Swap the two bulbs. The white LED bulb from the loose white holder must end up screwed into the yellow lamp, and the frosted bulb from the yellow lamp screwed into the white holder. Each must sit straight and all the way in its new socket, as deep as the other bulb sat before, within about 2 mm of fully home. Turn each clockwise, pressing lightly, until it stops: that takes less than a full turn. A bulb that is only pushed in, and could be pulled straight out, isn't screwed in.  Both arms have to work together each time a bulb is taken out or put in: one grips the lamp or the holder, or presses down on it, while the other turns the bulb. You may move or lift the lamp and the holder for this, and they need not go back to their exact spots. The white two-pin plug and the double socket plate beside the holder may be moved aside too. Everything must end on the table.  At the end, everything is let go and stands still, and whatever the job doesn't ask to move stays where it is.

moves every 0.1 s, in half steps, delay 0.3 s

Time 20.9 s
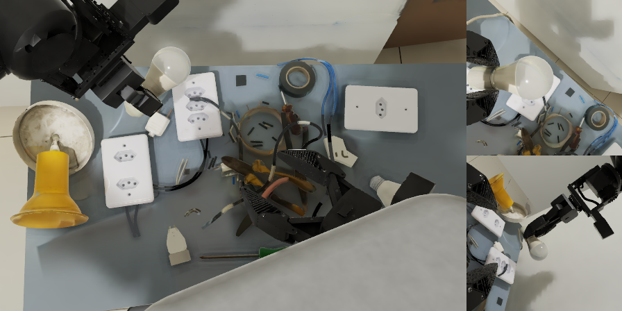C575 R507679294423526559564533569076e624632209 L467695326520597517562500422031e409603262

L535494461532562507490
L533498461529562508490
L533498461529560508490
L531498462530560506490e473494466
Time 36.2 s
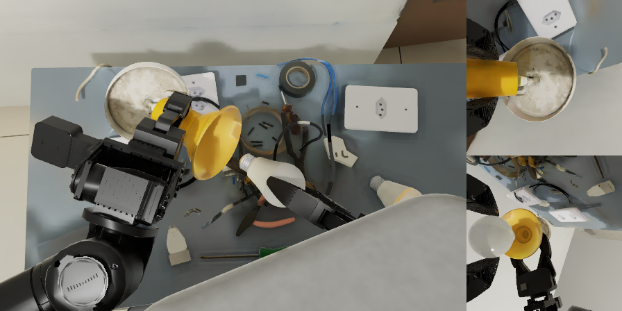C575 R513677289423526558460409488058e634618230 L480692316513579559530440574051e409639224

L502494502
L502496502
L500496502
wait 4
R485506513
R468512525
R450518544
R441522553
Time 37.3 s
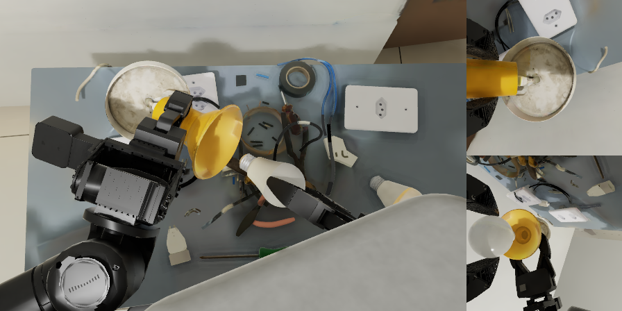C575 R512678289423526558460409488058e633621230 L481691316513579560530439574051e410639224

R441520553
R448516550
R463512535
R476506526
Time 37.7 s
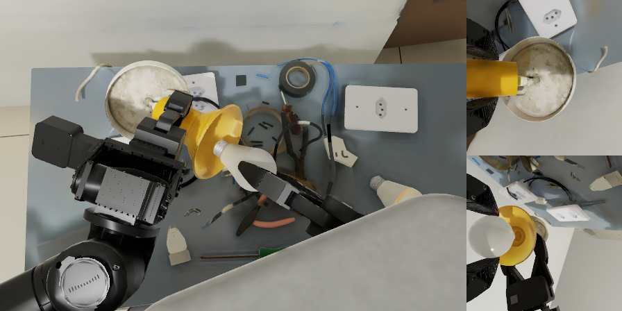C575 R503681296423526558460409488058e627628233 L481691316513579560530439574051e410639224

R485508517
R485506517
R487506513
R491504513
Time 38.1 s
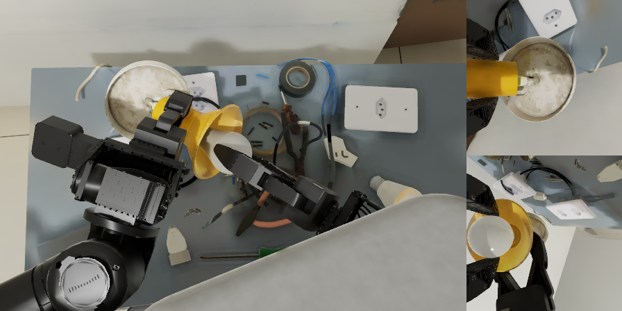C575 R496683302423526558460409488058e621635235 L481691316513579560530439574051e410639224

R495502508
R498500504
hold
hold
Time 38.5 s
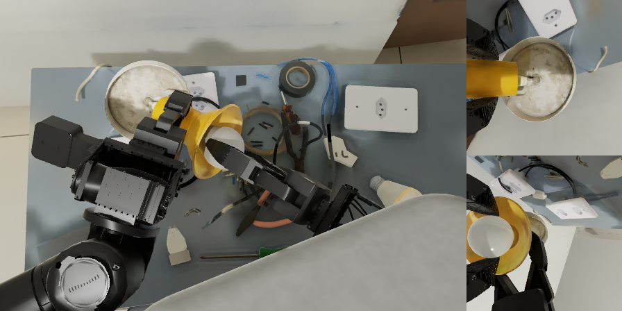C575 R493684304423526558460409488058e618637237 L480691316513579560530439573051e410639224

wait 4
R500500502
hold
hold
hold
R500502504
R498502504
R500500502493504507490
R502500502485506513490
R502500500470512524490 L504502498
R502500500457516533490
